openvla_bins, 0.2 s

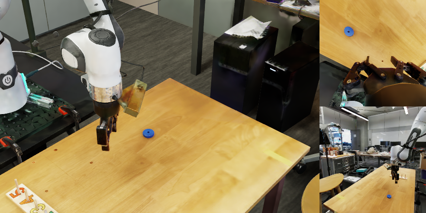R -148 99 1274, -1 79 61, -16 60 -78, 77. Camera 898, 0 -81 -58

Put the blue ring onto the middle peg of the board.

155 112 153 128 105 111 219
